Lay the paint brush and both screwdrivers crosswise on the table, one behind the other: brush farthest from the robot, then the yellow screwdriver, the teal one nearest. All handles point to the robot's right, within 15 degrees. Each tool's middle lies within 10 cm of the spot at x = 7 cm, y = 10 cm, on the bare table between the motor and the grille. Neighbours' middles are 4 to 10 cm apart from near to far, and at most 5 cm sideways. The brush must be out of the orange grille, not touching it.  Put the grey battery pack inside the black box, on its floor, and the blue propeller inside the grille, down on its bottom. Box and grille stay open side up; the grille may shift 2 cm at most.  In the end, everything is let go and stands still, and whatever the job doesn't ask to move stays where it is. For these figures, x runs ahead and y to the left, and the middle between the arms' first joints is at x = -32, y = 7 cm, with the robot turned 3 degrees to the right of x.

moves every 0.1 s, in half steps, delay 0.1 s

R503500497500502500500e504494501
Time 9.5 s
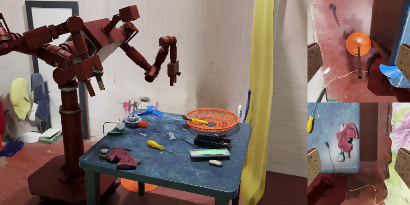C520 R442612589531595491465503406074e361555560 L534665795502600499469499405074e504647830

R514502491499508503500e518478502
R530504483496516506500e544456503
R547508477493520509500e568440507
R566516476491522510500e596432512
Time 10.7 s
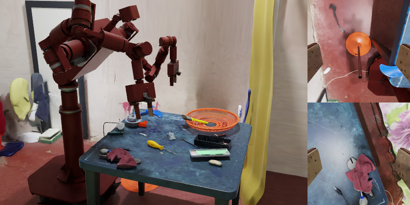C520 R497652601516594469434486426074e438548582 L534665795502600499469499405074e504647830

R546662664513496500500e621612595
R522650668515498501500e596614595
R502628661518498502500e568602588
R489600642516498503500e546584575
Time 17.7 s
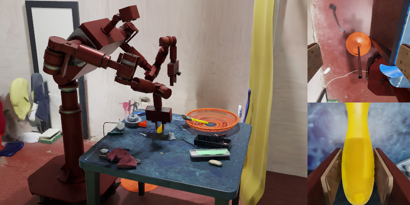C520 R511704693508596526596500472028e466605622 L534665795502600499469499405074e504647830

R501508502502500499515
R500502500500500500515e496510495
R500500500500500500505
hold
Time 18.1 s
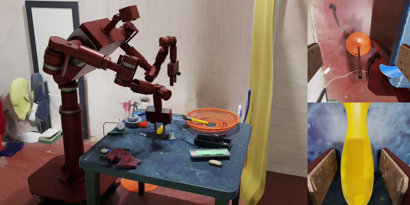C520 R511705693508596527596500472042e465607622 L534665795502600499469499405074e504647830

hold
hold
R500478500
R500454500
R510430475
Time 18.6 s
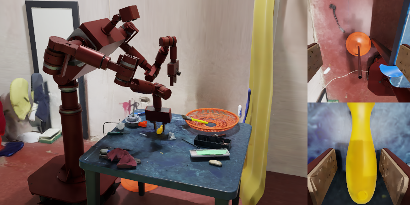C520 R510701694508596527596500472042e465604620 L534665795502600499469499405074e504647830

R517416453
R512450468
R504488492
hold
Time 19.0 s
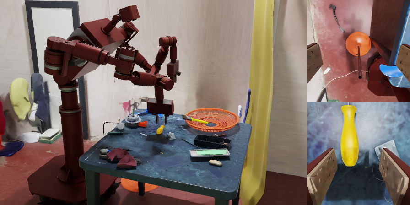C520 R513690687508596527596500472042e466597615 L534665795502600499469499405074e504647830

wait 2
Re500500500
R503500501500504500500e501502502
R504500505500508500500e499506504
R505502509500512500500e501510508
R508502510501516502500e500512511
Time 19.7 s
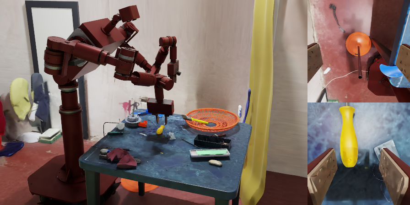C520 R514690688510596527594500466042e466598616 L534665795502600499469499405074e504647830

R510502511499520503500e500516513
R513502512499526503500e499518515
R514502514501528502500e499518515
R515502514501530502500e499520515
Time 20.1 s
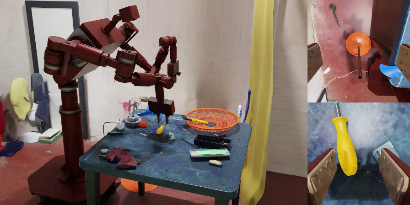C520 R516691691512596525586502450042e466602619 L534665795502600499469499405074e504647830

R516502515503534503500e498522518
R518502515503538503500e498524518
R519502510501542504500e497526520
R520502510503544503500e495526523
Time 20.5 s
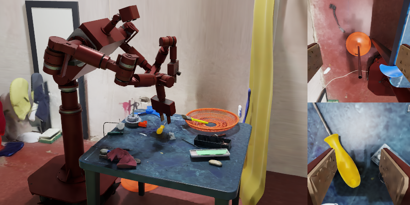C520 R520691694517596522568505427042e465606622 L534665795502600499469499405074e504647830

R520502510503546503500e495526523
R522502507503550503500e494526525
R520504503503552503500e494526525
R519506500503554503500e494526525
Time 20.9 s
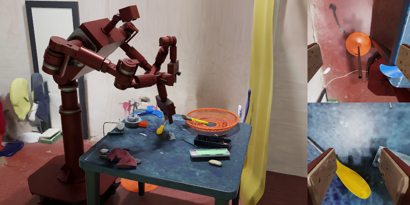C520 R524691695522596517535508407042e464612628 L534665795502600499469499405074e504647830

R518504498505554502500e492524526
R518506496506556504500e492524524
R518508491506558504500e491524529
R513508489505558502500e490524527
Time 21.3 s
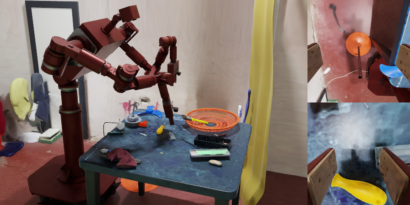C520 R529693694525596510491513401042e462617633 L534665795502600499469499405074e504647830

R510510486503558503500e490522525
R507510483506558504500e490520527
R504510482505558502500e491520522
R501514480503556503500e490518525
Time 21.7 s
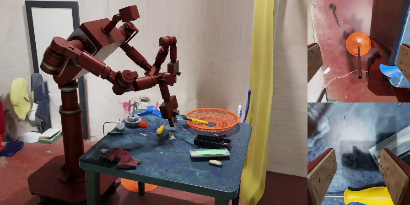C520 R530695690526597502448516416042e460622638 L534665795502600499469499405074e504647830

R499514479503554503500e490516525
R496514478503552503500e491514522
R494514479501550504500e491512522
R491514480501548502500e491512522
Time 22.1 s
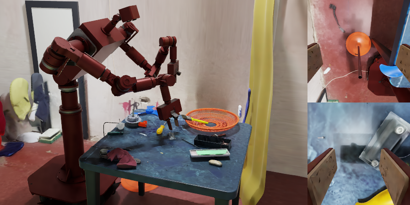C520 R530698685523597494419515444042e458625643 L534665795502600499469499405074e504647830

R491512480501544502500e491512516
R489512481501540502500e493510515
R489512483498536501500e492510513
R490512484498530501500e494508513
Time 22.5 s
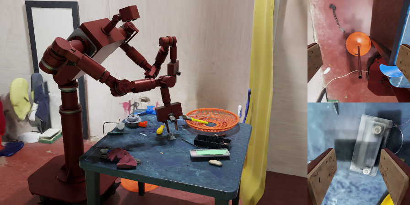C520 R528700681519597487405515472042e457627646 L534665795502600499469499405074e504647830

R490508489501524502500e494506508
R492508488501520502500e496504506
R495506491500516500500e498504505
R497502497498508501500e498502505
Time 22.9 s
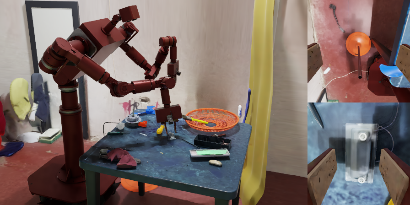C520 R526702678516598485402514486042e456628648 L534665795502600499469499405074e504647830

Re499500504
hold
hold
hold
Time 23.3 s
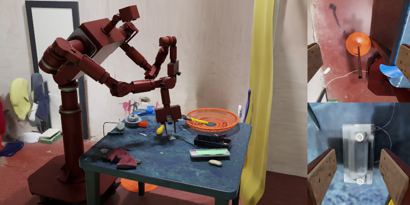C520 R526702678515597484402513487042e456628649 L534665795502600499469499405074e504647830

hold
R500502500
R500504500
R503504501
R502504499500502500489
R500504500500502500489
R501506502
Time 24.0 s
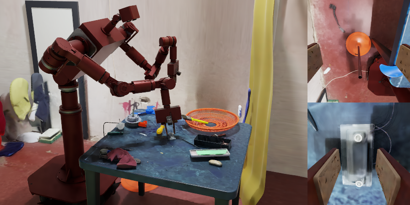C520 R525703678515598484402513488033e456628650 L534665795502600499469499405074e504647830

R501506502
R500504500500500500495e504496492
R502504499500500500495e505496490
R503504501
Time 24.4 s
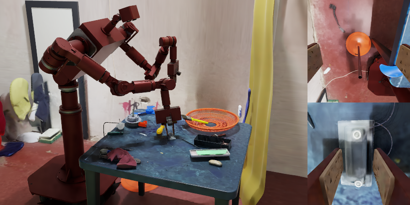C520 R526704679514598484401513488028e456627650 L534665795502600499469499405074e504647830

R500504500
hold
R500504500
R500506500
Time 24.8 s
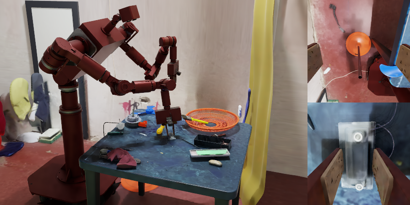C520 R526705679515598484401513488028e456627650 L534665795502600499469499405074e504647830

R500504500
R500504500
R500506500
R500500500
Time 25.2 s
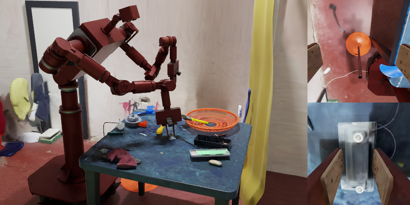C520 R526705679515598484402513488028e456627650 L534665795502600499469499405074e504647830

R500500500
hold
hold
R500500500500500500479
R500500500500500500479
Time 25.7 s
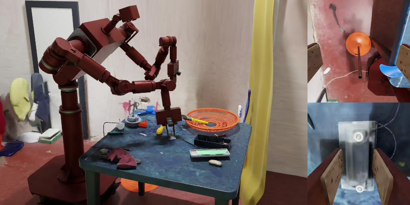C520 R526705679515598484402513488018e456626650 L534665795502600499469499405074e504647830

R500502500500500500490
R500500500500500500490
R500500500500500500490
R500488500
R500476500
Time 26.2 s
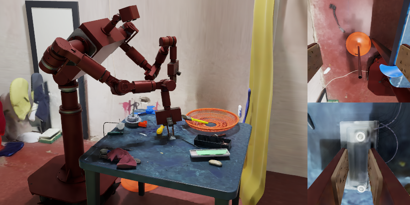C520 R526705679515598484402513488018e457626650 L534665795502600499469499405074e504647830

R500446500
R500420500
R502452499
R501490497
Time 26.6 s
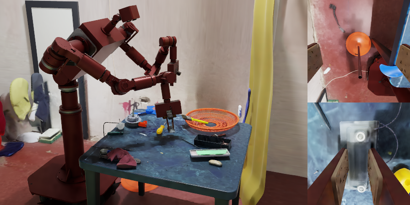C520 R526693679515598484402513488018e458625648 L534665795502600499469499405074e504647830

hold
hold
hold
R503500501e500500500
R505500502502496499490e501500502
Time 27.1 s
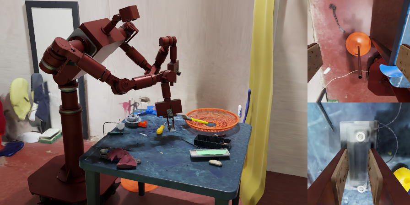C520 R526693678515598483401513489018e458625648 L534665795502600499469499405074e504647830

R511498502502490499490e498502501
R519496506503484497490e499502503
R524496506505482496490e498504501
R528496507505480496490e499502504
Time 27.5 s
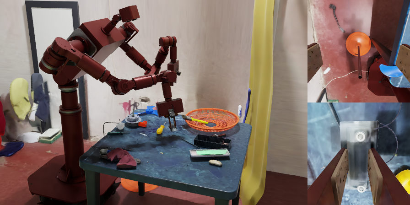C520 R530692680518598488404515477018e458625648 L534665795502600499469499405074e504647830

R534494505504476494490e499502504
R537492504504472492490e497504503
R540492498503472490490e497504503
R543492495500470489490e498504505
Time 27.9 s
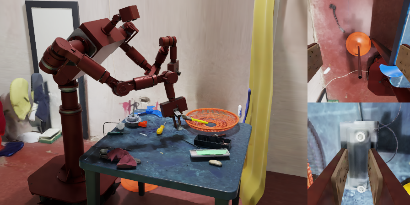C520 R538691680525597495412521458018e457626649 L534665795502600499469499405074e504647830

R544492493499468490490e498504505
R545492490498470488490e499504504
R545492484497470486490e497506503
R545494477495470487490e497506503
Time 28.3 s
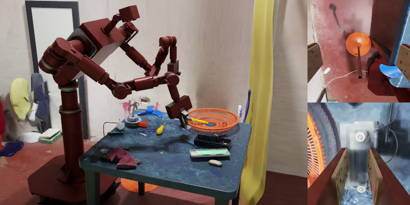C520 R548689678535594501428528437018e457627649 L534665795502600499469499405074e504647830

R544494474493470487490e499504504
R541494472491472486490e499504503
R538496469489474487490e498504501
R536498464489474487490e499504503
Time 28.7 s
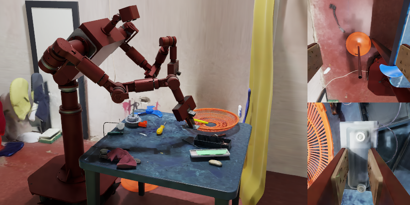C520 R557688672544590503447529420018e456628650 L534665795502600499469499405074e504647830

R533498463487476488490e499506503
R527500463486478490490e499502503
R525500463488480490490e500502500
R521502465488484491490e498504501
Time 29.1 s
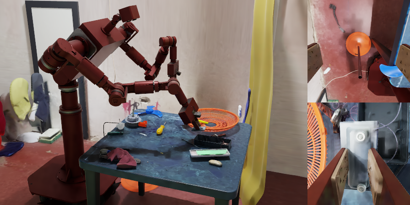C520 R563687663551586503466524409018e456629650 L534665795502600499469499405074e504647830

R518502468489486493490e501500502
R514502474490488495490e500502500
R509504478492490496490e500502500
R507502483492494496490e498502501
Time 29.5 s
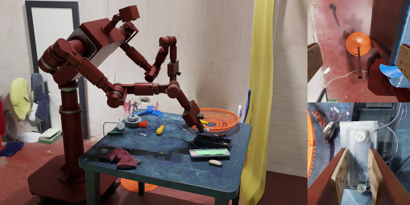C520 R567688657554584502476518405018e456630650 L534665795502600499469499405074e504647830

R504502492e498502501
Re500500500
hold
hold
